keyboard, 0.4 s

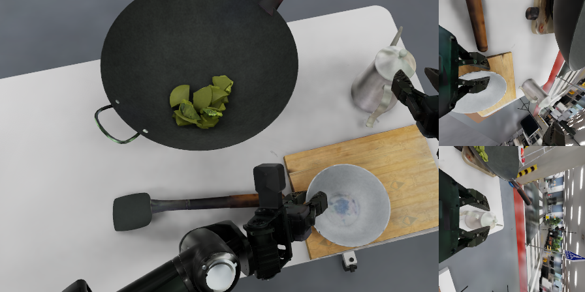R 371 768 425, -6 50 87, 100 0 7, 47. L 199 942 226, 51 68 52, 85 -51 -16, 23. Camera 998, 0 94 34, 100 0 0

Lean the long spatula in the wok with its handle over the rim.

R> z2 L> a12 r18 s7 z9
